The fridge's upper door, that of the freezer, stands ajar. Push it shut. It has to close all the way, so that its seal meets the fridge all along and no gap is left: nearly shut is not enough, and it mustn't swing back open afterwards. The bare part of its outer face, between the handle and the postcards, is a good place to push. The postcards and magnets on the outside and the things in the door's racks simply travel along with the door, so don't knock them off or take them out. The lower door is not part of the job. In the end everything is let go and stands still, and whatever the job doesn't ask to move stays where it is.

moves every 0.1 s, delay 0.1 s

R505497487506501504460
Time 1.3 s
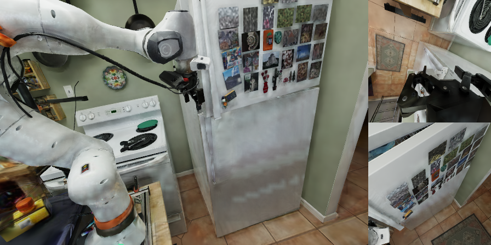C520 R505542409502595532451473583088e400477326

R511494474512502508460
R510494474512502508460
R514491470512501509460
R516489471512500509460
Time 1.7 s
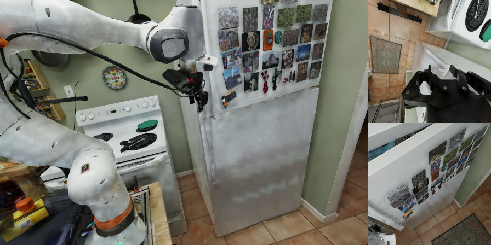C520 R508541403498592540455464582058e401477324

R521486469513500509460
R519486476511500507460
R525484479511500507468
R530482482511500508478
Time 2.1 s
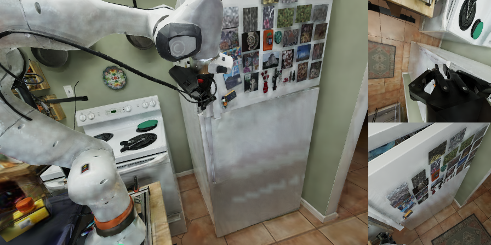C520 R514539394493586550460451578017e405477323

R537480481512500509488
R532484485510499508500
R536483491510499508500
R539481498511499508500
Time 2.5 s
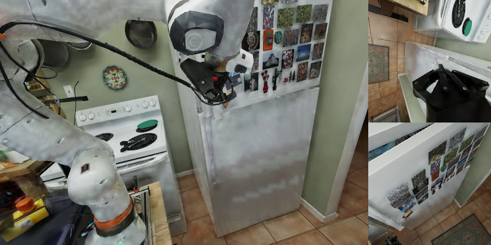C520 R522535388488579560465440572000e413475324

R545477501512500509500
R537482501509499507500
R534483513509499507500
R530482526511499508500
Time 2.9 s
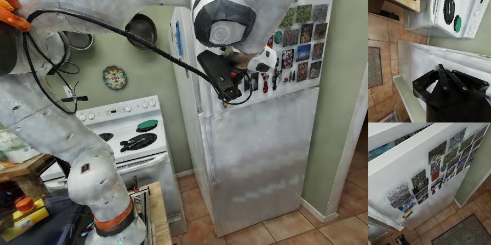C520 R532530387484571568472430566000e424473329

R530480535513499509500
R519484541515500510500
R508488544516500512500
R501492535513500510500
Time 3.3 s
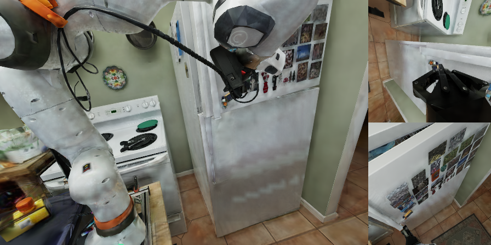C520 R539526398479559578479420555000e434473334

R494493531508501506500
R489493529504502504500
R485493532502503502500
R484494534502504502500
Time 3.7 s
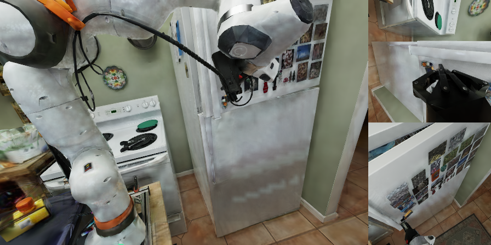C520 R538526407475552582483414549000e437474337

R483494535502505501500
R483494534502505501500
R483494536502505502500
R483494537502505502500
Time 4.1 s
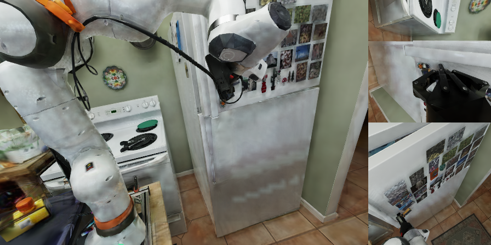C520 R535526418477552582484415549000e434473336

R484494538502505502500
R483494540502505502500
R483494542502505502500
R484494542502505502500
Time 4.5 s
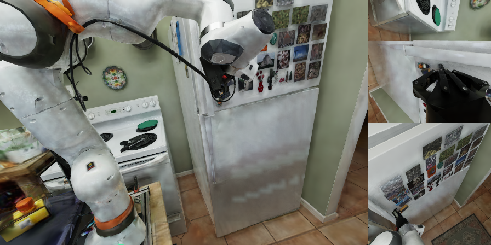C520 R533526425480552583485415550000e432473336

R486494536502504502500
R490494522502503502500
R494495513502504502500
R497495509502504502500
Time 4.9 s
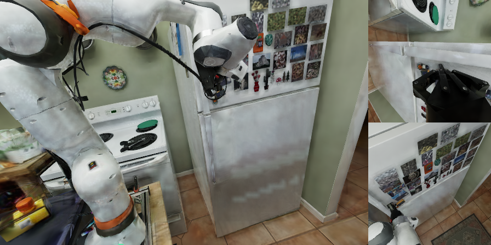C520 R529525435480552583486414550000e432473337

R495496512501504502500
R494496515501504501500
R494496517501503501500
R493495520501503501500
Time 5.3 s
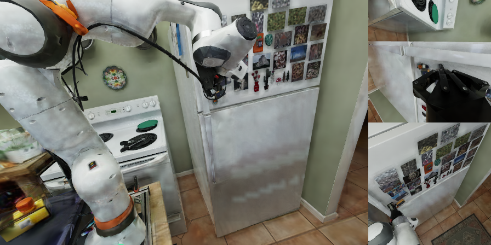C520 R530525436482551584487414550000e431473337

R492495522501503502500
R492495522501503502500
R492495522
R493495522
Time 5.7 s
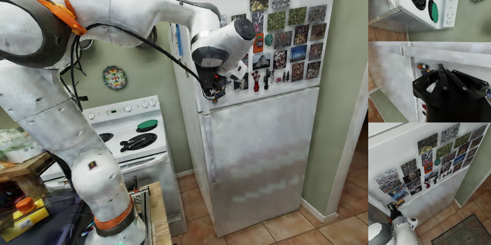C520 R530525436483551584488414550000e431473337

R493495522
R493495522
R493495522
R493495522
R493495522
R495495507
R498494492
R501493478
R501493478
R502490467
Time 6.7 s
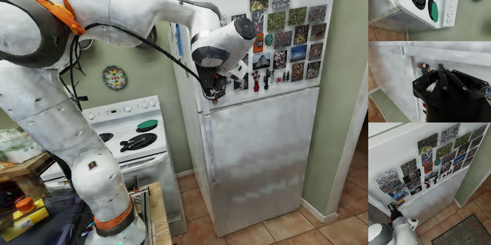C520 R531525433484551585489414550000e430473336

R500488461
R500487458
R499488465
R499476465500498500540
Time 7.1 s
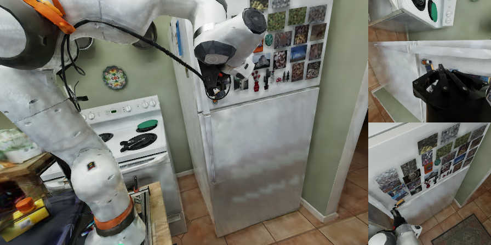C520 R533522423485550585491413549000e429473333

R500465464500498499540
R500469471500498499540
R499478480499499500540
R497489490499499501540
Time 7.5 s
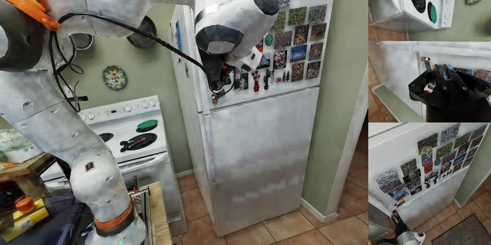C520 R534515416485549586489413548028e427473332

R497496496498499502540
R497498497498499502540
R497498497498499502535
R499497497499499502526
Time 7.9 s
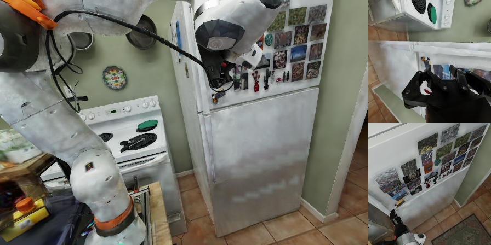C520 R533514415484550585488413549071e427473331

R500498497499500501516
R501499498499500501506
R502500499
R501501500
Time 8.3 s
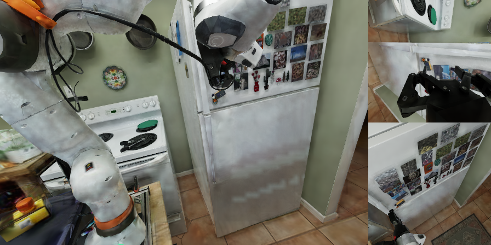C520 R533513414483550585489414549088e427473331

hold
hold
hold
hold
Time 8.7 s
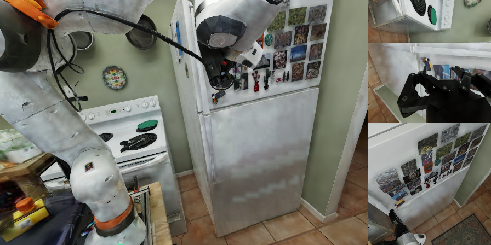C520 R533514414483551585490414550087e427473331

hold
hold
hold
hold
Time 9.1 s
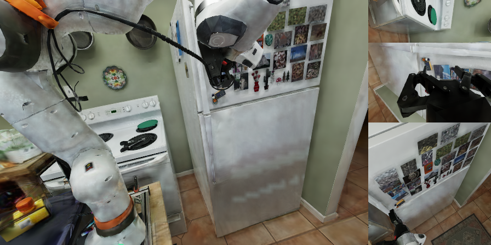C520 R533513414483551585489414550087e427473332

hold
hold
hold
hold
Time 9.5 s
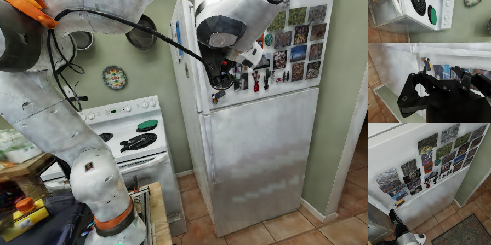C520 R533513414483551585489414550087e427473332

hold
hold
hold
hold
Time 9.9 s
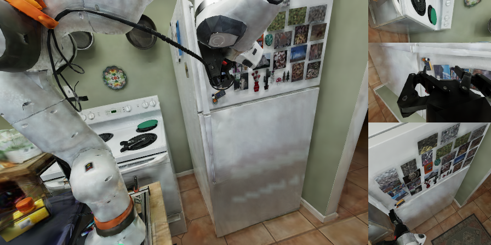C520 R533513414483551585489414550087e427473332

done
